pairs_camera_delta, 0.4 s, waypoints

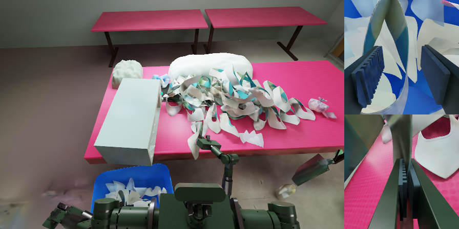R 207 164 1197, -37 -36 85, 88 15 45, 4. L -354 650 1164, -24 10 97, 97 -7 25, 40. Camera 1132, -1 -65 -76

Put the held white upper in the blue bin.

R: position x=-31 y=+80 z=-87 rotation rx=-9.4 ry=-17.1 rz=+14.3 grip=-4 | L: position x=+0 y=+0 z=+0 rotation rx=-0.4 ry=+0.0 rz=+0.2 grip=+1
